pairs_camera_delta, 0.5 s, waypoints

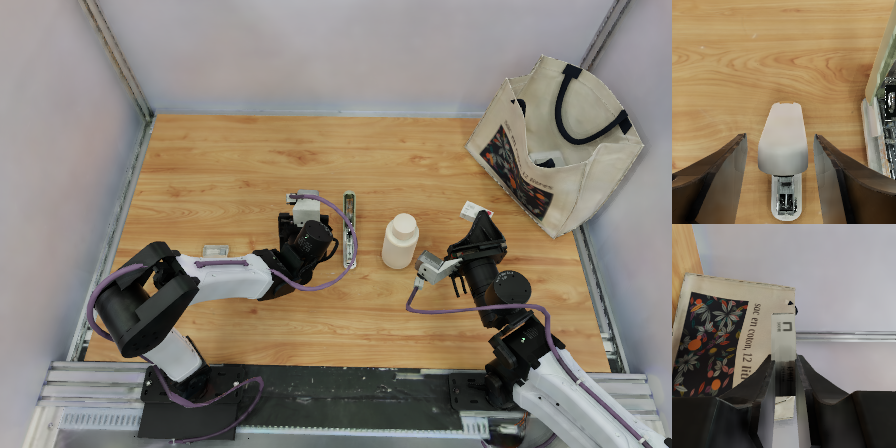R 270 -7 854, -20 -84 50, 0 -51 -86, 15. L -69 20 1013, 2 -53 85, 100 5 0, 49. Camera 970, -1 -50 -86

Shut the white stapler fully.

R: position x=+0 y=+0 z=+0 rotation rx=-0.1 ry=+0.0 rz=+0.0 grip=-3 | L: position x=+5 y=-46 z=-23 rotation rx=+1.1 ry=+1.4 rz=-0.6 grip=-1
